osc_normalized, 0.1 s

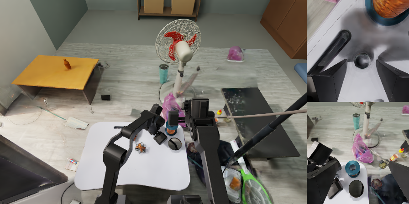R 351 -173 290, 78 2 -63, 2 -100 -1, 86. L 389 -30 16, 14 -17 -98, -76 -65 1, 48. Camera -61 -15 878, 63 -1 -77, 1 -100 1

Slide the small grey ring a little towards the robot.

[0.000, 0.000, 0.000, 0.000, 0.000, 0.000, -1.00, -0.002, 0.004, 0.054, 0.000, 0.000, 0.000, -0.16]
